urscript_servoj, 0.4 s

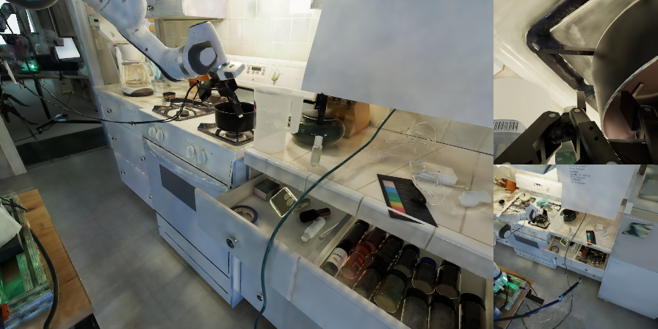R joints -18 33 12 -94 -25 150 45, 779 -104 274, 40 -16 -90, 53 84 9, 40. Camera 128 -758 565, 64 60 -48, 70 -72 2
servoj([-0.3067, 0.5779, 0.2147, -1.6418, -0.4375, 2.6231, 0.7808])
rq_move(138)

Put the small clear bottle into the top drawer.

servoj([-0.3392, 0.4357, 0.2456, -1.7411, -0.4019, 2.5835, 0.7503])
rq_move(134)
